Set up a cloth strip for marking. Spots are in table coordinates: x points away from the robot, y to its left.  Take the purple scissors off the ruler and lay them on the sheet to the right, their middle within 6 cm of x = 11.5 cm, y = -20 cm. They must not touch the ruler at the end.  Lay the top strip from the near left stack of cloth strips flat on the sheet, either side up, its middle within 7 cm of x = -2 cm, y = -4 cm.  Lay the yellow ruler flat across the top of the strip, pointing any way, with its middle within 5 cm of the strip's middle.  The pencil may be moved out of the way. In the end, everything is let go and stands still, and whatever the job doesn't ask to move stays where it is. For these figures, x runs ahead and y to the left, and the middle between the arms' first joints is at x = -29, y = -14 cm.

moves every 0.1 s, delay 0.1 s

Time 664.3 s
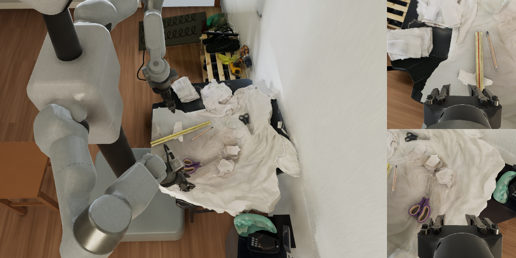C558 R502774356541588523548500412047e454642277 L477781450516598507539500408041e457678531

done
